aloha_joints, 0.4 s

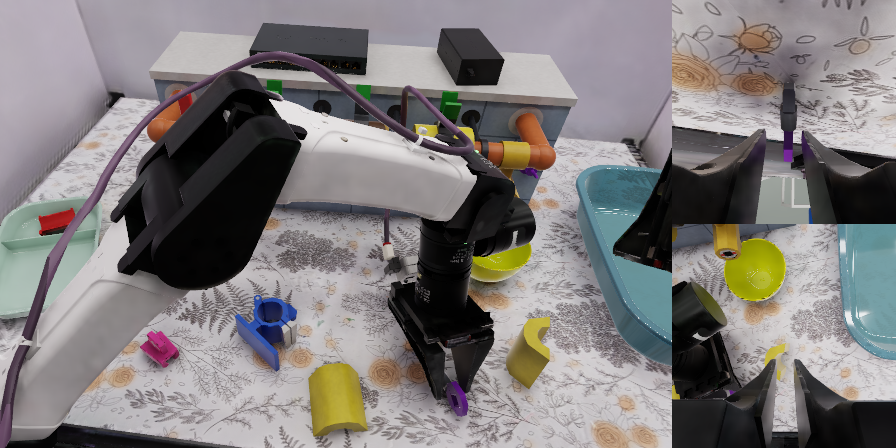R joints 21 40 51 -50 14 21, 210 -254 226, 80 4 -60, -6 -99 -13, 16. L joints -60 138 113 -69 15 -82, 156 -117 28, -26 -8 -96, 39 -92 -3, 32. Camera -113 2 519, 72 5 -69, 11 -99 4
[-1.045, 2.405, 1.973, -1.205, 0.264, -1.439, 0.34, 0.366, 0.693, 0.889, -0.868, 0.247, 0.375, 0.17]

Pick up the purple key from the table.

[-1.049, 2.387, 1.957, -1.187, 0.259, -1.445, 0.34, 0.366, 0.693, 0.889, -0.868, 0.247, 0.375, 0.18]
